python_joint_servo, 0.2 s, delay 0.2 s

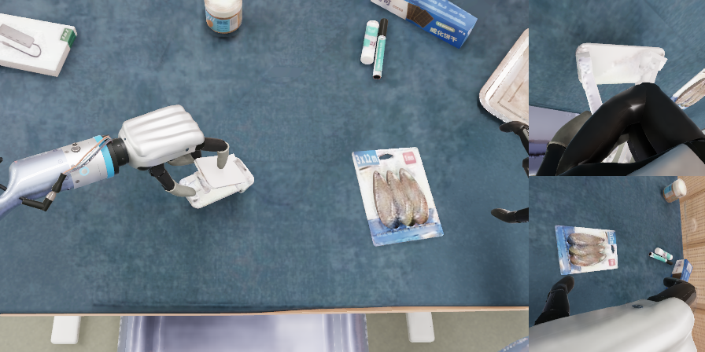R joints 4 -72 3 -90 -95 92 -8, 330 -345 213, 52 41 -75, 82 3 58, 105, tips 15 71 136, 9 159 139, -6 83 88, -24 75 84, -40 78 72. L joints -52 -81 4 -77 106 61 -26, 346 70 129, -22 -51 -83, 65 -71 27, 48, tips -17 89 123, -6 128 144, 6 79 94, 21 77 75, 36 81 62. Camera -1 1 870, 43 -3 -90, 2 -100 4
right.servo_j([0.076, -1.248, 0.045, -1.566, -1.663, 1.609, -0.136])
right.gripper.move(0.105)
right.move_thumb(0.015, 0.071, 0.136)
right.move_index(0.009, 0.159, 0.139)
right.move_middle(-0.006, 0.083, 0.088)
right.move_ring(-0.024, 0.075, 0.084)
right.move_little(-0.040, 0.078, 0.072)
left.servo_j([-0.915, -1.417, 0.072, -1.338, 1.844, 1.057, -0.460])
left.gripper.move(0.048)
left.move_thumb(-0.017, 0.089, 0.123)
left.move_index(-0.006, 0.128, 0.144)
left.move_middle(0.006, 0.079, 0.094)
left.move_ring(0.021, 0.077, 0.075)
left.move_little(0.036, 0.081, 0.062)

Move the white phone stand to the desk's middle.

left.servo_j([-1.026, -1.502, 0.102, -1.268, 1.953, 1.084, -0.524])
left.gripper.move(0.000)
